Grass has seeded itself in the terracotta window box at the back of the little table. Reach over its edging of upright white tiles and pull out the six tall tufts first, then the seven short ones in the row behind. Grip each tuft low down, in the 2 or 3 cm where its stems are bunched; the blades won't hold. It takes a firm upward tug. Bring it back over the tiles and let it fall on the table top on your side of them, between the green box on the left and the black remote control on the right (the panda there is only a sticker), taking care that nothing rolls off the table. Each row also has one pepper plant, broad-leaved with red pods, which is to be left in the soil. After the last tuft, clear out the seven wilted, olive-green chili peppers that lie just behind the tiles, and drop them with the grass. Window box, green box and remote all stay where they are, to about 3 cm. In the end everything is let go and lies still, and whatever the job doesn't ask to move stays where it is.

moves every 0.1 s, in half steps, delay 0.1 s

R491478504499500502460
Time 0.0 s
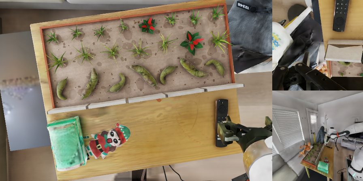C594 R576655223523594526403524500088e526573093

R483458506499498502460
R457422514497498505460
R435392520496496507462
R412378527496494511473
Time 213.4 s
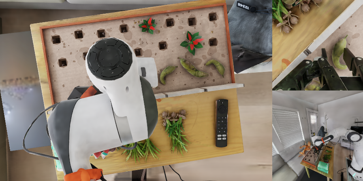C594 R495682241502598481421513560035e521583140

R499524522
R500518523
R501516522
R501516522
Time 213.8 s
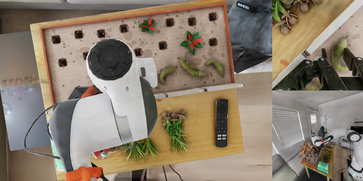C594 R495683241502598481421513560035e521583141

R501516522
R501514519
R502510513
R500502507
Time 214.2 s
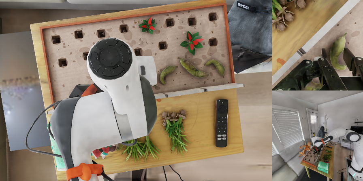C594 R495685243502598483421512560035e521584142

R500498504
R498494503
R496494502
R497494501
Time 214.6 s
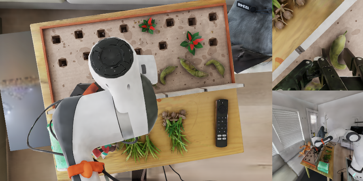C594 R496686243502599483420512559035e521584142

R497496501
hold
hold
hold
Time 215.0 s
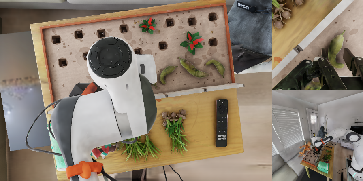C594 R495685244502599484420511559035e520584142

hold
R502500497498500499465
R500500496498500499465
R500500496498500499468
R500500496498500499478
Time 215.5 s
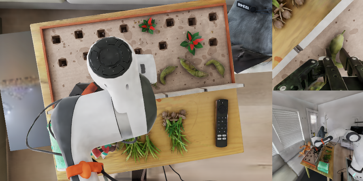C594 R495685244502599484420511559016e520584142

R502500497498500499488
R501500498498500499488
R501500498498500499488
hold
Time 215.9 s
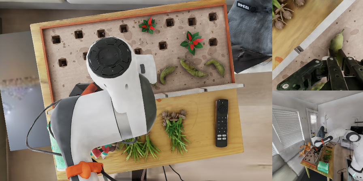C594 R495685244502599483420512559011e520584142

hold
hold
hold
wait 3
R499498502
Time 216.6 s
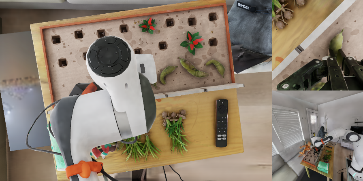C594 R496685244503598483420513559011e520584143

R499478502
R500456500
R500416496502498501490
R503384488503494502490
R511364465505486503490
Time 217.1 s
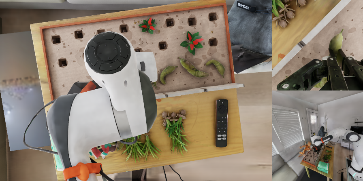C594 R496681244503598482420513559011e520584143

R517358443509480505490
R523392418510476506490
R528432401509476508490
R534470388508476507490
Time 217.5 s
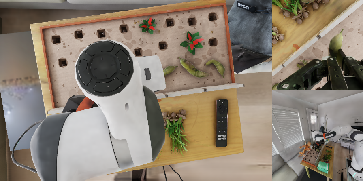C594 R498660240505599486415511552011e520579132

R538500381507476509490
R537518382511476509490
R535528389513476510490
R531546395516476509490
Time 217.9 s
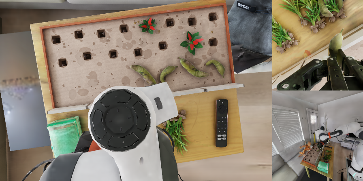C594 R502657228505599487410510542011e521575119

R529560403516476509490
R528572410517478510490
R520582426516480509490
R516584442516482509490
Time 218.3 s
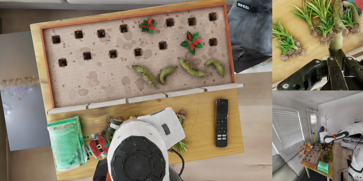C594 R507665214504600492405506530011e521573104

R509578457514484508490
R506568466512486507490
R504550474512490507490
R499540481510492506490
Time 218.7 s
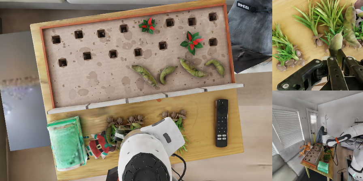C594 R509676209503600495403504523011e521573098

R499532486510494506490
R497528489510496506490
R497526489510496506490
R497526489509496505490
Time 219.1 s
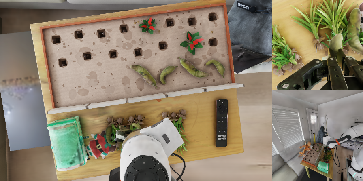C594 R509680208503600496402504520011e521573098

R499526490508496507490
R498526492508496507490
R498522492508498507490
R497516494508498507490
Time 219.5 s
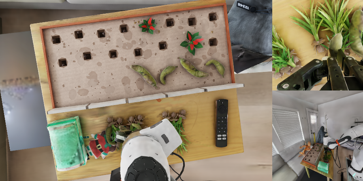C594 R509683208503600497402503519011e521573098

R496512495506500506490
R498510496507500504490
R498508496507500504490
R498508496507500504490
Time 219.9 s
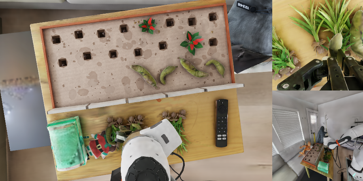C594 R509684207502600497402503518011e521573098

R497508494506500506490
R500504493
R501498494
R502496497
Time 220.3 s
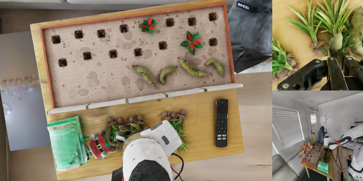C594 R509685207500600499402500518011e521573097

R503496499
hold
hold
hold
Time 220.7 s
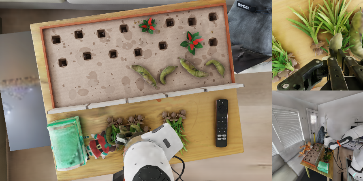C594 R509684207500600501402500518011e521573095

hold
R501502503498500499537
R501502503498500499537
R501502503498500499537
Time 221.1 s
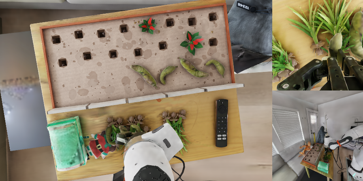C594 R509684207500600501402500518011e521573095

R501502503498500499527
R501502503498500499517
R501502503498500499507
hold
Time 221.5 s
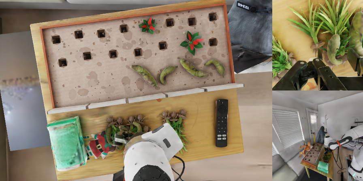C594 R509684206500600500402500518048e521573095

hold
hold
R501496503
R499496502
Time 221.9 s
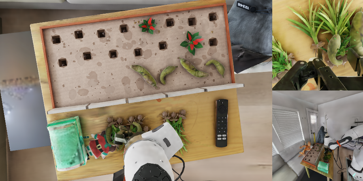C594 R509685207500600500402500518048e521573096

hold
hold
R501478498498496499500
R502456501498492499500
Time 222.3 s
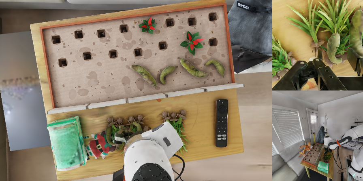C594 R509684207500600500402499518048e521573096

R504426514498478499500
R506402525501466498500
R512400542501458498500
R517408554501454498500
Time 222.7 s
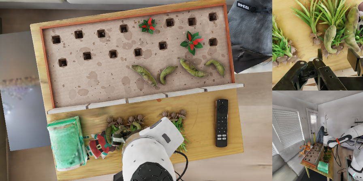C594 R508675211500600500400500507048e521573097

R520432565498452499500
R518454576498450499500
R515476585496448500500
R514488591494448499500
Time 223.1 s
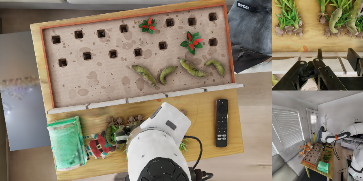C594 R511664220500600502401500483048e522573101

R511496597494448499500
R511500599496448500500
R511500597497454498500
R509500587497460498500
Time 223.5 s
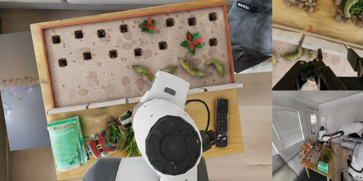C594 R513663231499600502408500461048e522573112

R509498572497468498500
R505496559497474498500
R505494547497480498500
R506492538499484497500
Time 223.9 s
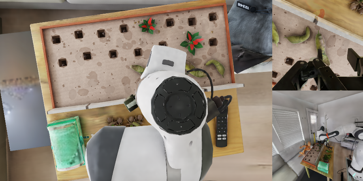C594 R514664243499600501416499445048e523576124

R504492533499486497500
R504494525499488497500
R503494523499490497500
R504494521499492497500
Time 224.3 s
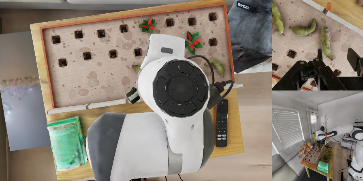C594 R515664248499600501420500440048e523578129

R504494521499492497500
R504494516499494497500
R504494509499494497500
R504494505
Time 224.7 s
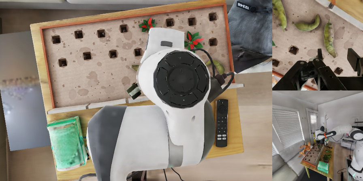C594 R515664251499600501422500438048e523579131

R503494502
R503494499
R503494499
R500496500
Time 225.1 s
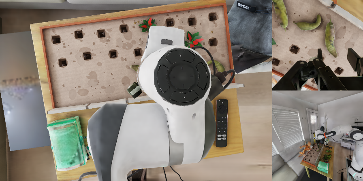C594 R515663251499600501422500437048e523579132

hold
hold
hold
hold
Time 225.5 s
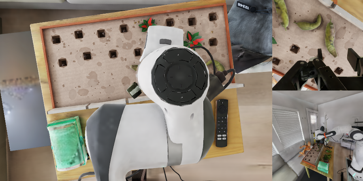C594 R515663251500600500423500436048e523579132

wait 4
R498522499
R497544501
R497572501
R497586501
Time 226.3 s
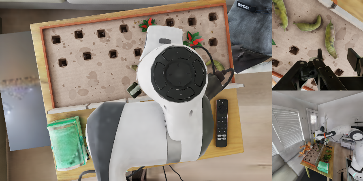C594 R515665251500600499423500436048e523579133

R496582502
R497572501
R497556501
R498544499
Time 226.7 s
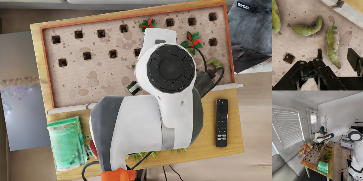C594 R515677251500600498423499436048e523581136

R500532500
R500528500
R500526500
R500526500
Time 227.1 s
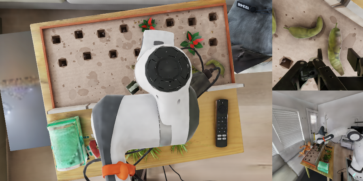C594 R515682251500600498423499436048e523581137

R500526500
R500526500
R500524500
R500518500
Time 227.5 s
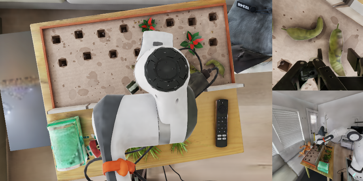C594 R515684251500600498423499436048e523582138

R500512500
R500508500
R500506500
R499504497
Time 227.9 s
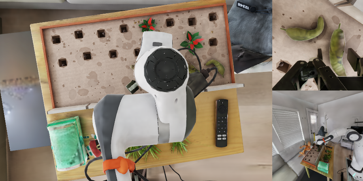C594 R515686252500600499423499436048e523582139

R501500494
R501496494
R501494494
R501492494
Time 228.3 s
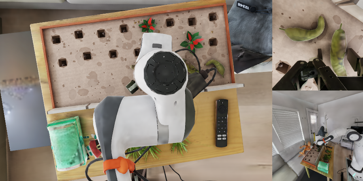C594 R515687252500600500423500436048e523582138

R500494496
hold
hold
hold
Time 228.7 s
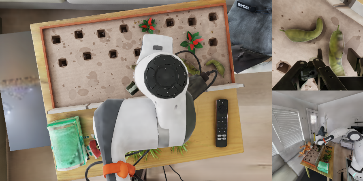C594 R515686251500600501423501436048e523581137

hold
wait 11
R501502503497500501460
R501502503497500501460
R501500503497500501460
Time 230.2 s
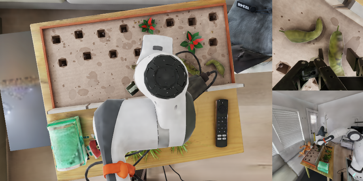C594 R515686251500600500423500436045e523581137

R501498503500500500465
R501498503500500500475
R499498502500500500482
R500498500500500500482
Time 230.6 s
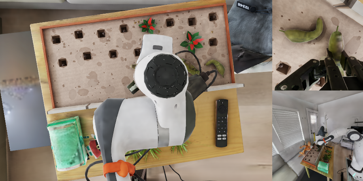C594 R515686251500600500423500436017e523581137

R500498500497500501482
hold
hold
hold
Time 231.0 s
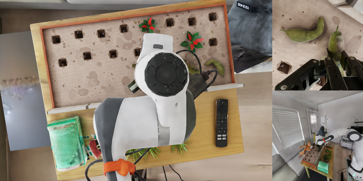C594 R515686251500600500423500437017e523582138

hold
hold
hold
hold
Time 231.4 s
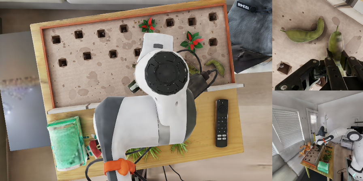C594 R515686251500600499423500437018e523582138

hold
R498476499
R498452499
R500408493502504501490
R499372486502508501490
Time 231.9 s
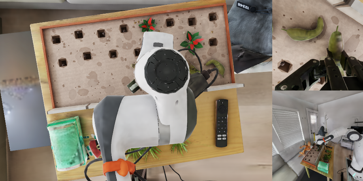C594 R515683252500600499423499436018e523581137

R502354457502518501490
R502350429502526501490
R502394406503530502490
R503438393503530502490
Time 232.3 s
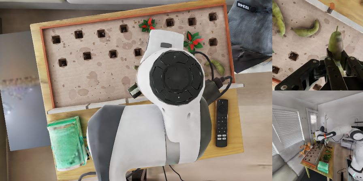C594 R516664248501600499418500442017e523578130

R504476382503530502490
R502500402501522503490
R503510400501522503490
R502514397502524504490
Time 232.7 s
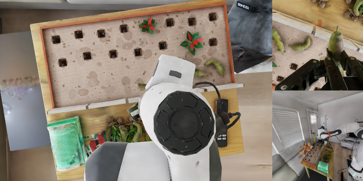C594 R517657237502600499412501452017e523575118

R505516389502528504490
R503514409505522503490
R502528413508522502490
R501544415508524502490
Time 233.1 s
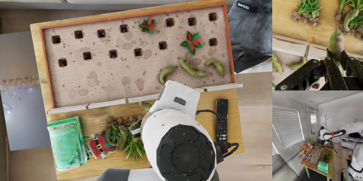C594 R518659223502600496407500463017e523573107

R502560413510528503490
R501552431510522503490
R500562444510520503490
R499566458510520503490
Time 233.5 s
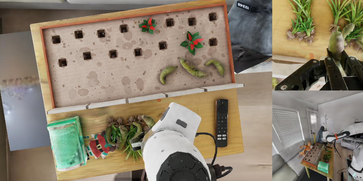C594 R519666213502600496404501472017e523573098

R498572464510520503490
R498568468508518502490
R498552476508514502490
R497542482508512502490
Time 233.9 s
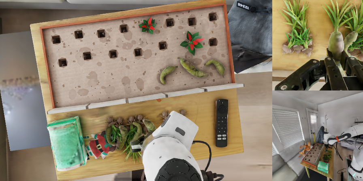C594 R519675208502600496402501480017e523573096

R497534489510510503490
R496532491510508503490
R495530493507508504490
R495528493507508504490
